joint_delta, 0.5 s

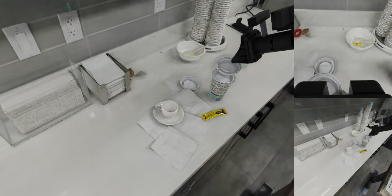R joints -3 115 118 -38 -5 -3, 544 -13 172, 81 5 -58, 6 -100 0, 7. Camera 303 622 592, 52 -43 -74, -62 -78 2

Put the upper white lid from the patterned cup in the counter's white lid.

R501499504503500502494
